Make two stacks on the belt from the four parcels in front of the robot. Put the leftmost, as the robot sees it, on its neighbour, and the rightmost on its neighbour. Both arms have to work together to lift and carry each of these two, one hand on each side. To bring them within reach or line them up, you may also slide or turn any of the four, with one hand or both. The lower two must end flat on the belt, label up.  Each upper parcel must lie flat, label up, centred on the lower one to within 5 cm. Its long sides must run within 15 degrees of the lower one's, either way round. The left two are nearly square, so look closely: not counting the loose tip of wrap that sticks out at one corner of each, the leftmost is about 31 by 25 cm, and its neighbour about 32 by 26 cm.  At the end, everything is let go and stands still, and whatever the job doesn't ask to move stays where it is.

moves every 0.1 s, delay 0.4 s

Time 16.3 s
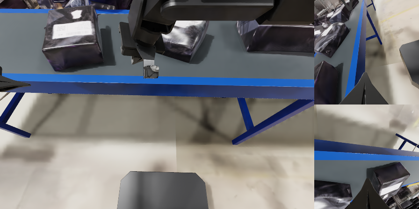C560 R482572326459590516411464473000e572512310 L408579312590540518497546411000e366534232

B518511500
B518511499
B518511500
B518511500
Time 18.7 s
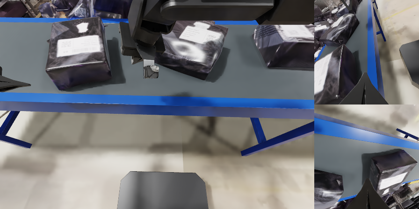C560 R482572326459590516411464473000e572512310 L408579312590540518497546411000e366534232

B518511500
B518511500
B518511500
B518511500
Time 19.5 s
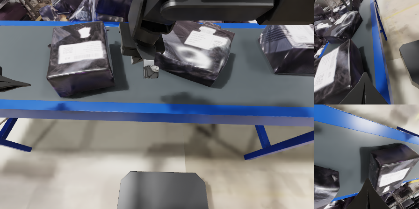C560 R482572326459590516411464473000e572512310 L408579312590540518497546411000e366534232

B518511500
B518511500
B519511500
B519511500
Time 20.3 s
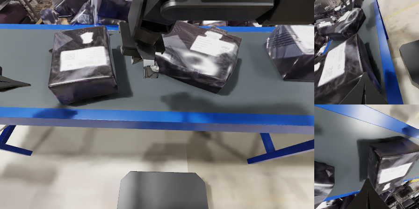C560 R482572326459590516411464473000e572512310 L408579312590540518497546411000e366534232

B518511499
B518511500
B518511500
B518511500
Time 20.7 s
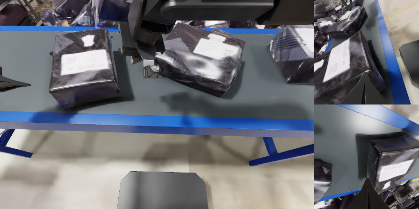C560 R482572326459590516411464473000e572512310 L408579312590540518497546411000e366534232

B518511500
B519511500
B519511500
B519511500
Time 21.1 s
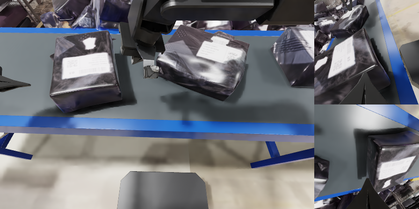C560 R482572326459590516411464473000e572512310 L408579312590540518497546411000e366534232

B518511500
B518511500
B518511500
B518510500
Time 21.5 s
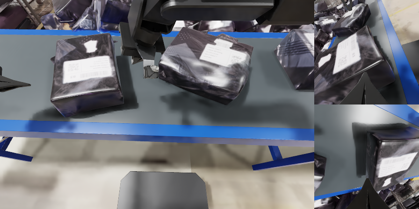C560 R482572326459590516411464473000e572512310 L408579312590540518497546411000e366534232

B518510500
B518511500
B518511500
B518511500
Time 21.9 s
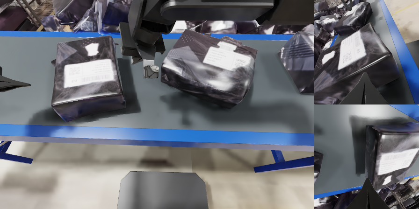C560 R482572326459590516411464473000e572512310 L408579312590540518497546411000e366534232

B519511500
B519511500
B519511500
B518511500
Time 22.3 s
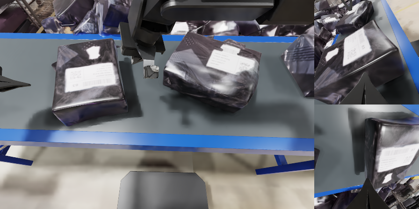C560 R482572326459590516411464473000e572512310 L408579312590540518497546411000e366534232

B518511500
B518511500
B518511500
B518511500
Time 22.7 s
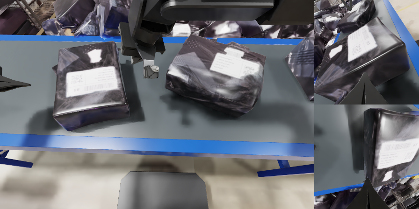C560 R482572326459590516411464473000e572512310 L408579312590540518497546411000e366534232

B518511500
B518511500
B518511500
B518511500
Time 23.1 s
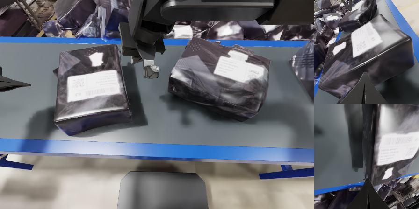C560 R482572326459590516411464473000e572512310 L408579312590540518497546411000e366534232

B518511500
B514508500
B510506500
B506503500
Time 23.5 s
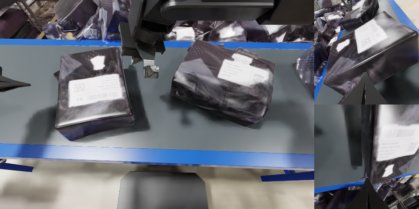C560 R482572326459590516411464473000e572512310 L408579312590540518497546411000e366534232

hold
hold
hold
hold
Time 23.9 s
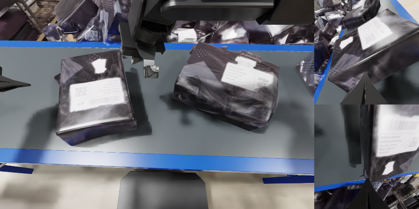C560 R482572326459590516411464473000e572512310 L408579312590540518497546411000e366534232

R500509501 L501508500
R499519502 L502517500
R500532503499499499500 L503531498498499500500
R501543501 L506540498498498499500
R502534501 L506533496497499498500
R499530499 L505529497497499498500
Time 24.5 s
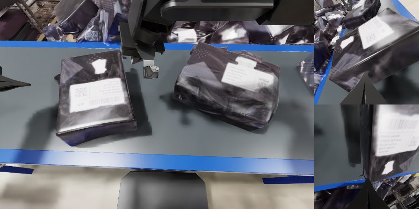C560 R481572326458589517411463472000e572512310 L408579312589541519497548412000e367535232

R497529501 L503530499
R496536498 L505534499
R496536496 L508535498
R491522497 L509522500
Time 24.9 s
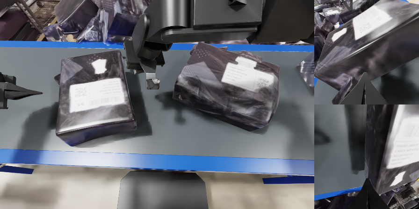C560 R481584327458589517411464471000e571520310 L409591312589541520498547412000e368541233

R488511496 L512510501
R485504495500499500500 L513502501500501499500
R484502493 L516499501
R485502490499498501500 L519497501502503497500
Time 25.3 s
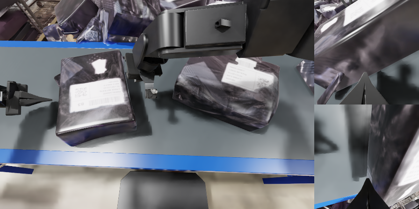C560 R480595326458590516411464472000e568525310 L411602312589541520499546411000e370546235

R485501488498497502500 L519496501502504496500
R486501488498497503500 L515497501501503496500
R484500485498496503500 L515497501502502496500
R482499483498495504500 L517496501502503496500
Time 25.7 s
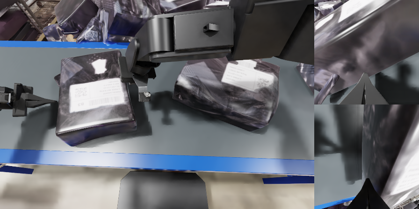C560 R476595325459590516411464470000e565526311 L413603312589542520499546411000e370548235

R480498482498495504500 L519496501502503496500
R479498481498495504500 L520495501502503495500
R478498481498495504500 L521494501503504495500
R476497479498494505500 L523494501503504495500
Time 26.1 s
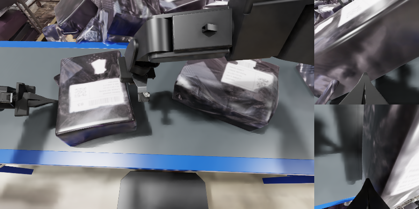C560 R475595325459590516411465470000e564526311 L414602312589541519498546411000e371548235

R474497477497493505500 L525494501503504494500
R474497476497493505500 L525493501503505494500
R474496477498493505500 L525494501503505494500
R474496476498493505500 L525494501503504494500
R474496476498493505500 L525494501503504494500
R474496476498493505500 L525493501503504494500
